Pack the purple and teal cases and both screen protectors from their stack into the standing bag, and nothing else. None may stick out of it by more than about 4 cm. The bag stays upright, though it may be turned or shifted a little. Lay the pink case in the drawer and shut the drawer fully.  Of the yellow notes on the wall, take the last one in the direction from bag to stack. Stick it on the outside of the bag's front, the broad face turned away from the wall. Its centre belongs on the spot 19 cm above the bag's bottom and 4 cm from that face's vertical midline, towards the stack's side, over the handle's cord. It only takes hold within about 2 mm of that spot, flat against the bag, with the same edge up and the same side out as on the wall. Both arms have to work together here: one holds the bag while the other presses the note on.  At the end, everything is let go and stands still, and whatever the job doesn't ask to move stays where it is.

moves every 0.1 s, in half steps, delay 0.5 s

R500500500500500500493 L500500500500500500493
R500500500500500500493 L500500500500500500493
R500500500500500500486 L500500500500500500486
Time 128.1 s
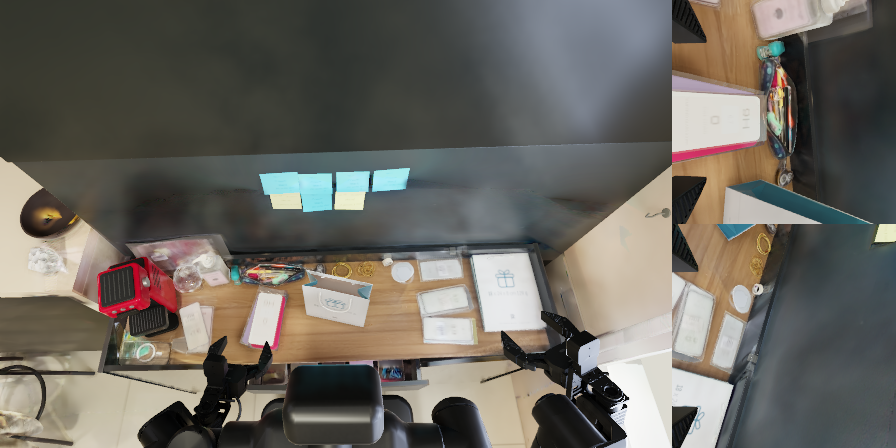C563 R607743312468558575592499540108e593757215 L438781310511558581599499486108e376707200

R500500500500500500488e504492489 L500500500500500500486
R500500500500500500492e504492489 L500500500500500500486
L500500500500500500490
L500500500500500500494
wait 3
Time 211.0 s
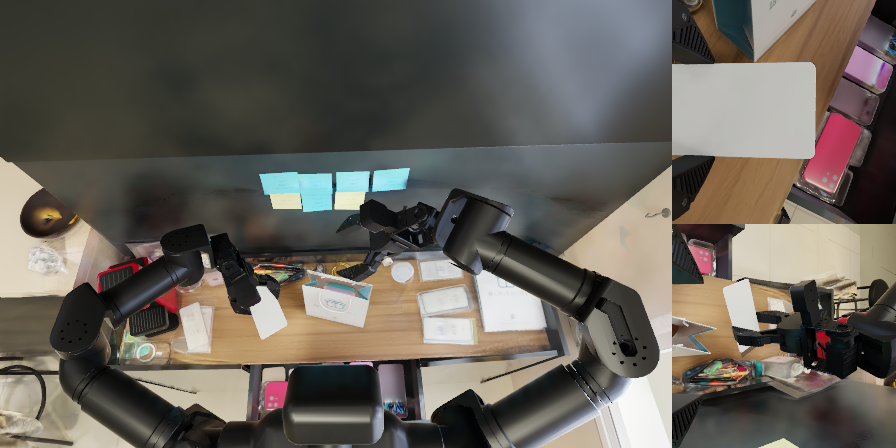C563 R499714341429570499499500600093e609662283 L448778330527595484415516449080e378695286

L507454505488464491490
L508454507490464490490
L509452505490464490490
L512452506490464490490
L515450506490464490490
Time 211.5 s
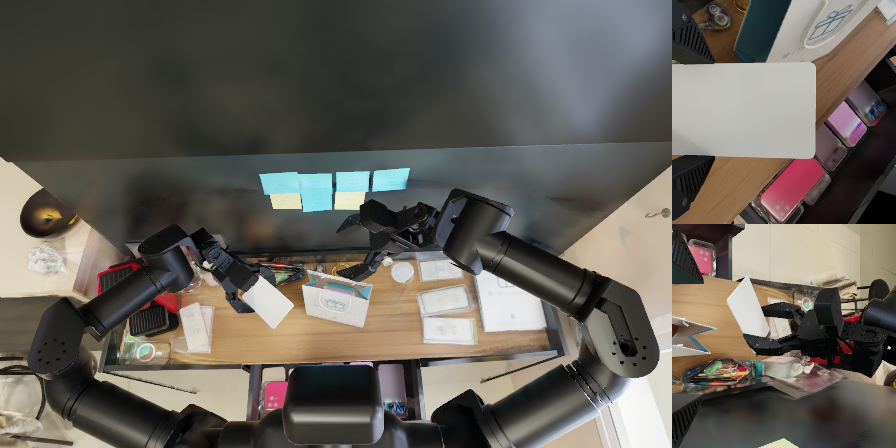C563 R499714341429570499499500600093e609662283 L451765331541590485441514421080e373694278

L519448508489464493490
L524446511489466493490
L542438515491468492490
L554434521491468492490
L562446520496482495490
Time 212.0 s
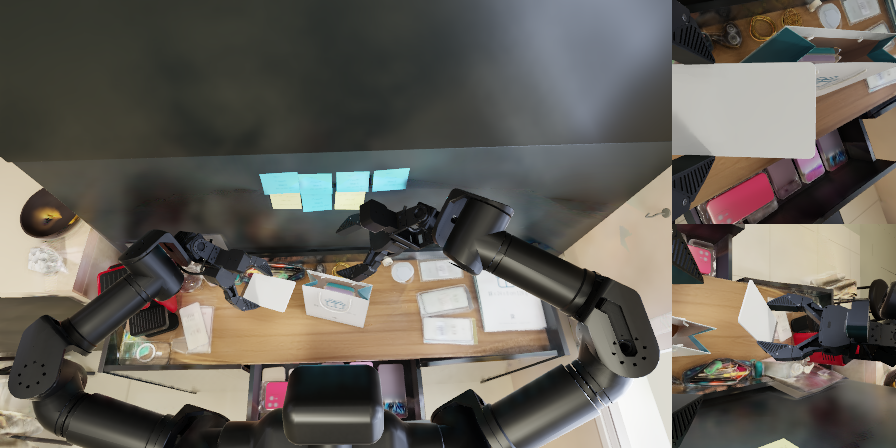C563 R499714341429570499499500600093e609662283 L453753333553584491472508404080e370692272

L559462520
L556472520498498501490
L553472519
L546474517
L540478515
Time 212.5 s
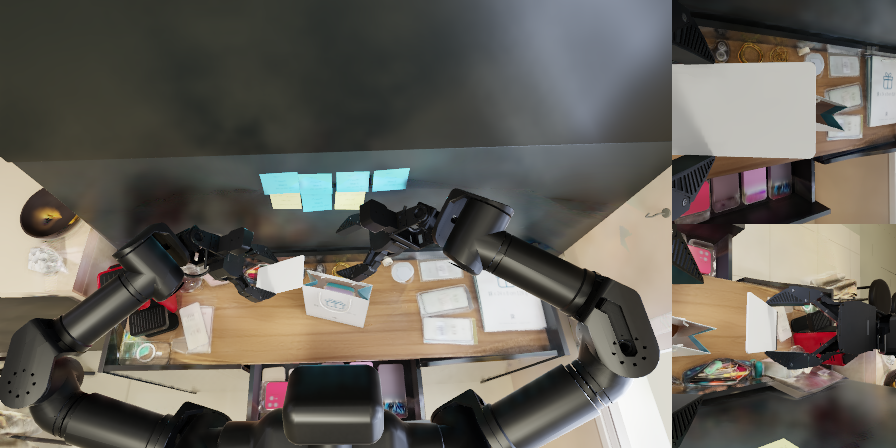C563 R499714341429570499499500600093e609662283 L465738336561579500500500400080e373687274

L530482512
L516490508
L525482506
L541470503
L528476503
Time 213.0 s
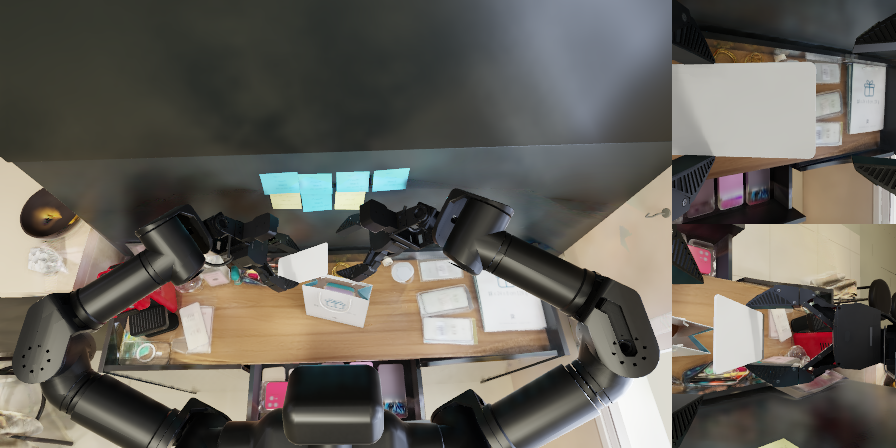C563 R499714341429570499499500600093e609662283 L478732340560580499500499400080e379680282

L507492505
L498502504
hold
hold
hold
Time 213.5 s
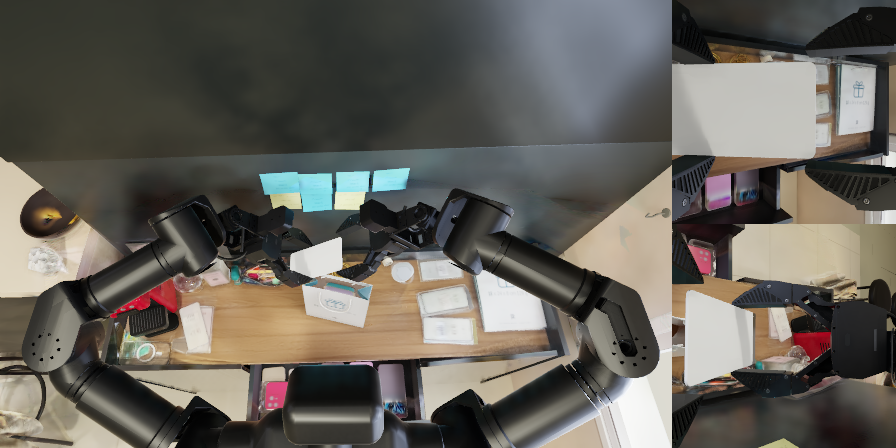C563 R499714341429570499499500600093e609662283 L486726340560580499500500400080e384676287

R500500500500500500493
R500500500500500500493
R500500500500500500486
R500500500500500500486
R500500500500500500486
R499500498499500498487
R499500498499500498488
R499500498500500500493
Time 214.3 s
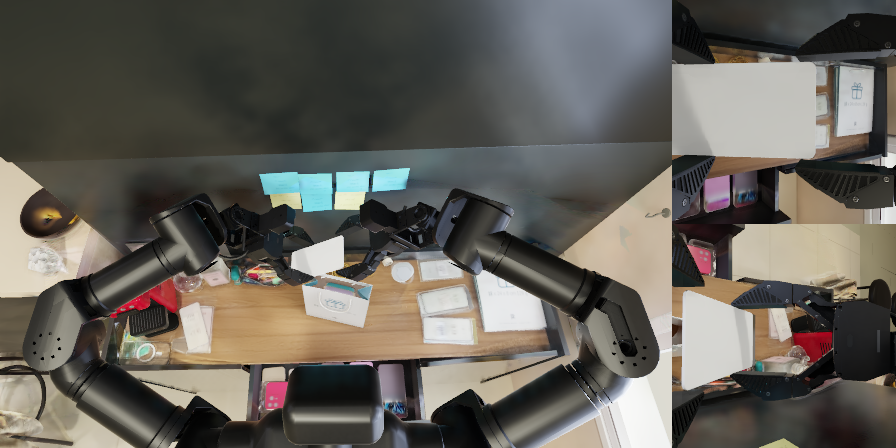C563 R499714341429570499499500600086e609662283 L486726341560580500500500400080e385675287

R499498498500500500493
R499498498500500500493
hold
hold
hold
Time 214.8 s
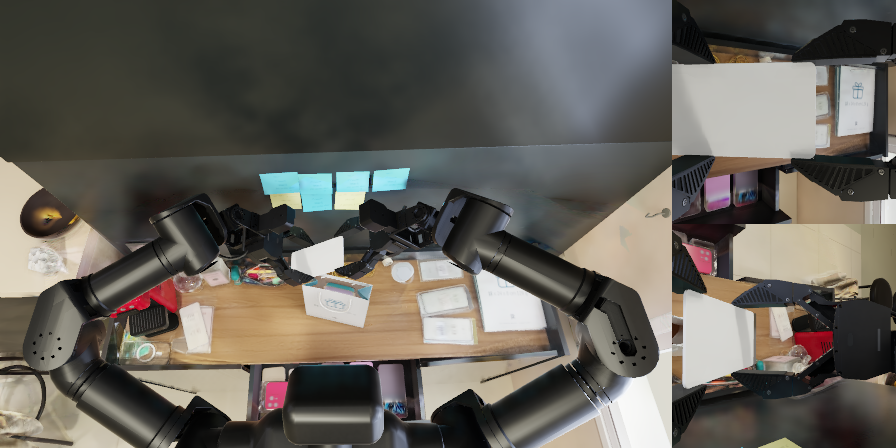C563 R499714341429571499499500600080e609661283 L486726341560580500500499400080e385675287

L500500500503500500519
L500500500503500500519
L500500500500500500514
L500500497499500498506
hold
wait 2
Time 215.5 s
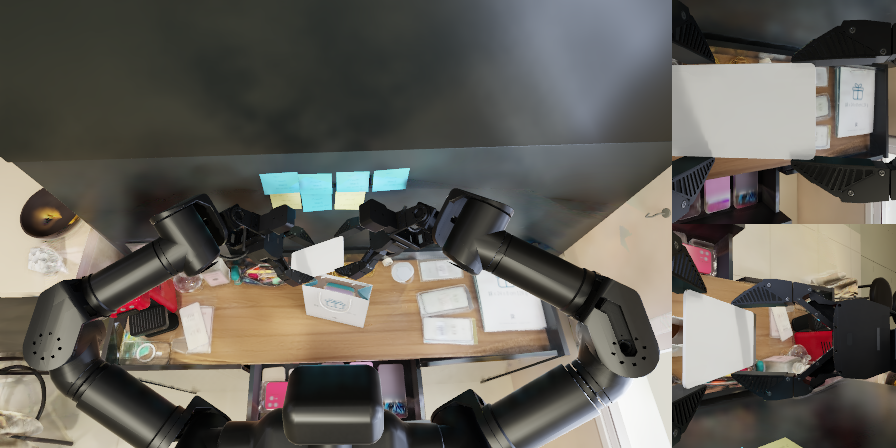C563 R499714341429571499499500600080e609661283 L486726341560580500501500400086e385675287

hold
L469466499
L436430499
L419410507
L421410506
L454446506
L487482506
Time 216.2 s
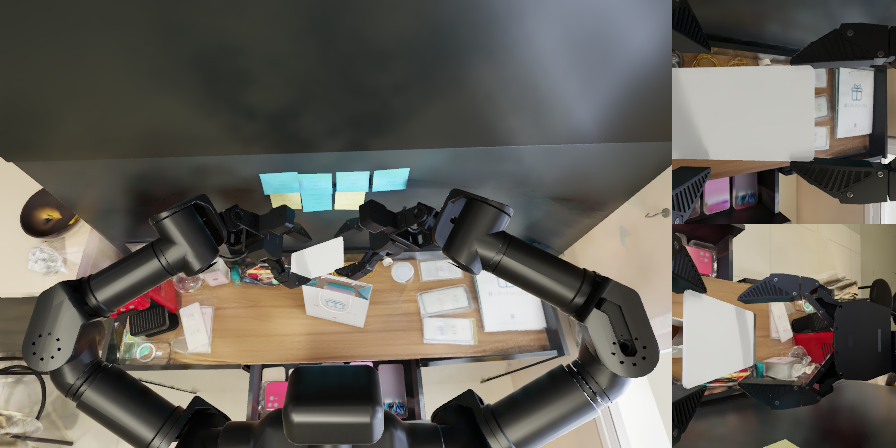C563 R499714341429571499499500600080e609661283 L484724340560580499499499400097e384675285

hold
hold
hold
hold
L495506504e499502498
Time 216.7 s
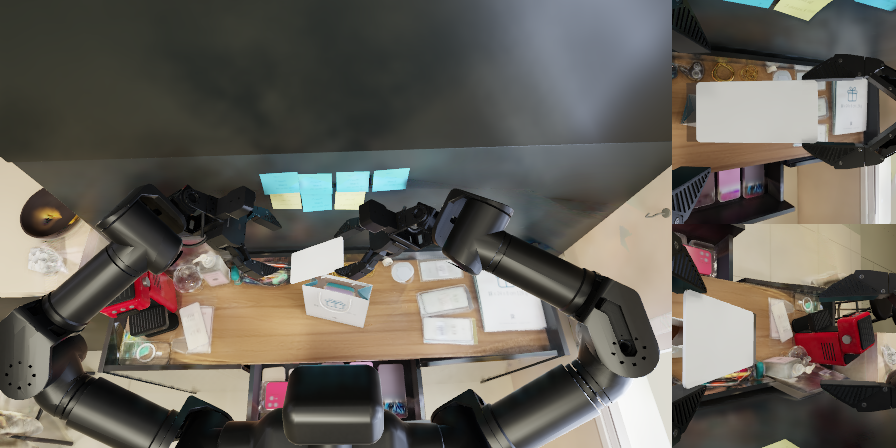C563 R499714341429571499499500600080e609661283 L470708341561579501501500400097e379673278

L482526509501498502500e491514495
L464552518503496500500e479534489
L446584519502494499500e468554479
L433612515500492500500e462568468
L424636504501492502500e458576457
L419656485501494502500e457584439
L417674459498494501500e459586423
L420682431497496502500e467584406
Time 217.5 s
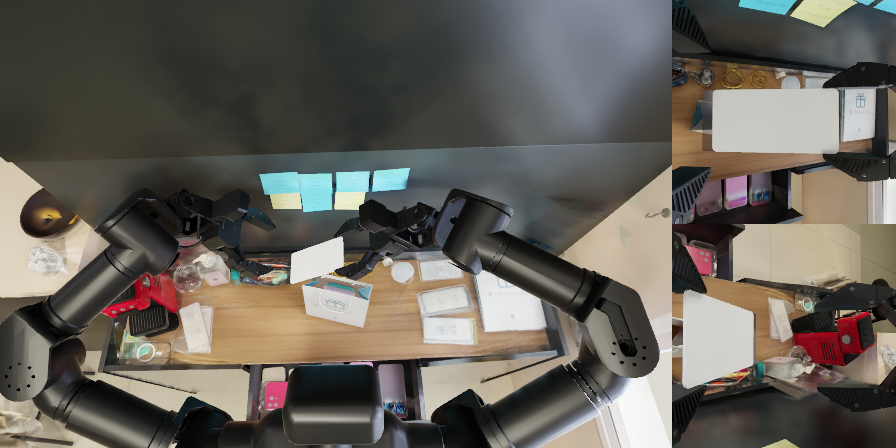C563 R499714341429571499499500600080e609661283 L462718345560580504504503400097e376680275

L429682400495498504500e476576389
L443674369e487562373
L458660343494502502500e498548362
L479640321493502501500e512532356
L497612309493504498500e525510353
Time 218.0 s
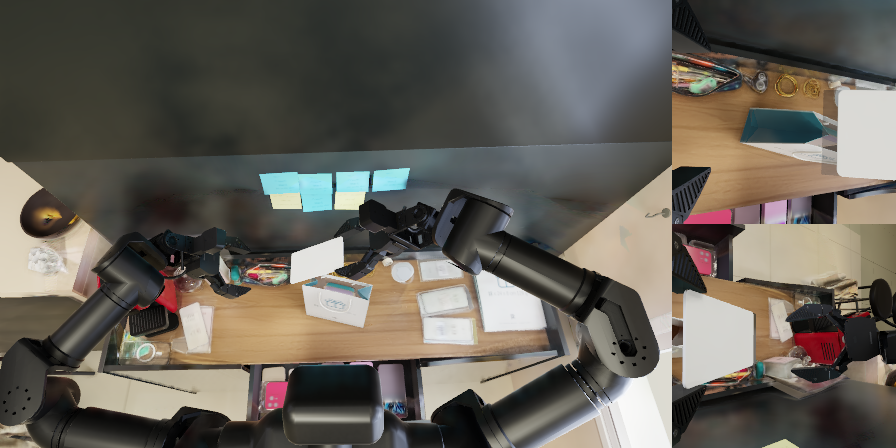C563 R499714341429571499499500600080e609661283 L442753342558581510509506401097e367697261

L512584302493506498500e536490358
L526558307495506497500e547474366
L536532316493504495500e554460378
L544512333493504495500e560448395
L547496353496504495500e562444411
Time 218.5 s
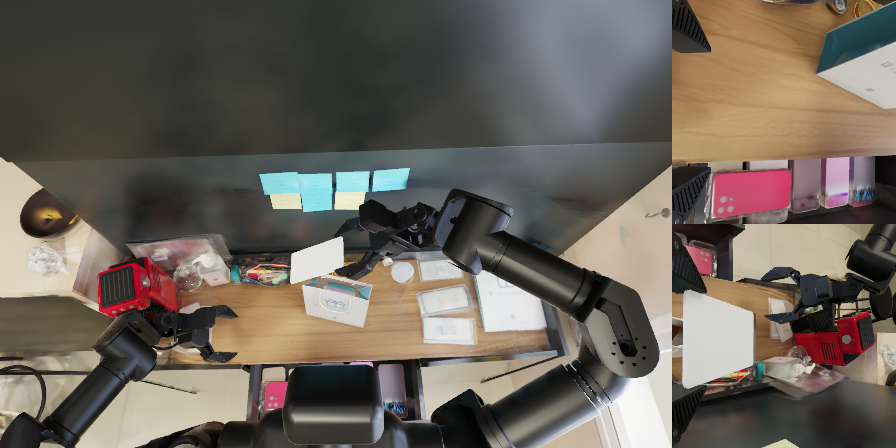C563 R499714341429571499499500600080e609661283 L429796301555583508508504400097e367709224

L548486376e560442427
L543480400498502497500e555446444
L539480423e545456460
L530482448e535466473
L519488470499502498500e520480487
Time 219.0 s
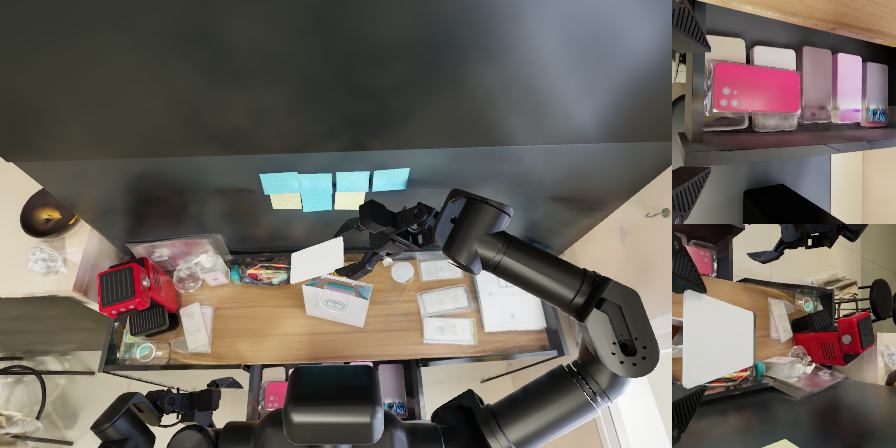C563 R499714341429571499499500600080e609661283 L436805257556583503503501400097e380701195

L509494488e506492495
L503496498
L503498498
hold
hold
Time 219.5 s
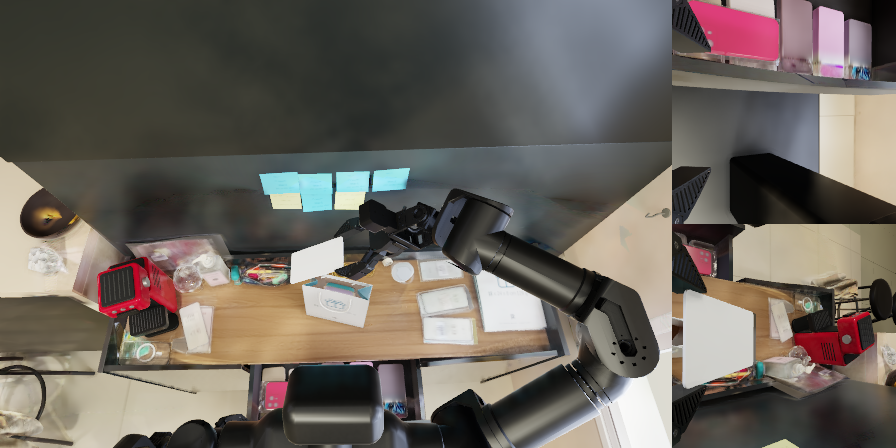C563 R499714341429571499499500600080e609661283 L444801240557582501501500400097e390691184

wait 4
R497496502503496500490e497498502
R487488506508488501490e491492507
R475478510516478498490e478486514
R468472508522468496490e466480522
R460472501527456492490e457474523
R464482493532448485490e448472528
R473496485533442477490e441472529
